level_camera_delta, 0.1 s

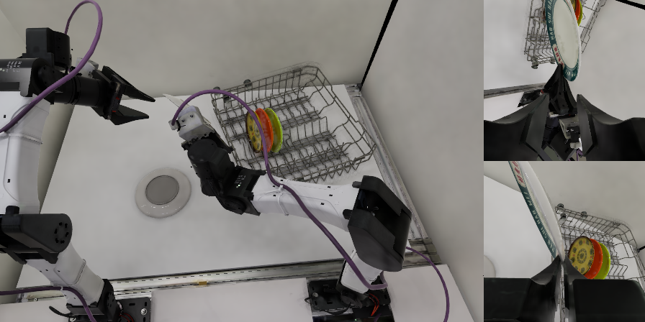R -85 568 471, -20 9 98, 88 -42 22, 3. L -229 474 470, 58 66 48, 43 -75 50, 39. Camera 846, -2 83 56, 100 2 0

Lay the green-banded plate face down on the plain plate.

R486497492504499500497 L500500500500500500501
